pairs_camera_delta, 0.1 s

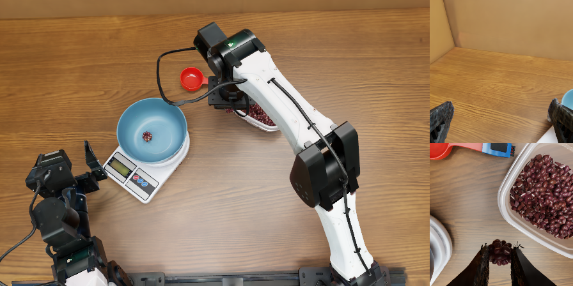R 35 -92 853, 1 25 97, 100 0 -1, 17. L -315 22 757, -29 -83 48, 95 -28 9, 90. Camera 897, -1 -34 -94

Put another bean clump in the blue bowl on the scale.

R: position x=-33 y=+3 z=-39 rotation rx=+4.5 ry=-6.7 rz=-7.1 grip=-3 | L: position x=+0 y=+0 z=+0 rotation rx=+0.0 ry=+0.0 rz=-0.1
